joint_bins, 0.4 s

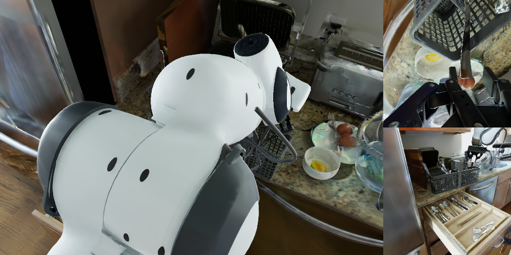R joints -12 2 -5 -127 -31 150 76, 592 -203 201, 29 -35 -89, 91 39 15, 38. Camera -51 -112 866, 63 17 -75, 27 -96 0

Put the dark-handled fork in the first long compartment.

127 138 126 130 122 136 132 107
